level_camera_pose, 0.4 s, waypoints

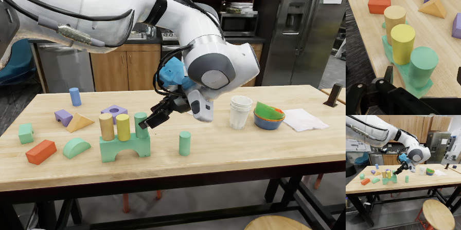R -68 346 580, -74 63 23, 28 -1 96, 87. Camera 487, 1 50 87, 100 -3 0
R483587395426563523528499596087

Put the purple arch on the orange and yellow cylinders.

R477572397433570523533501594087
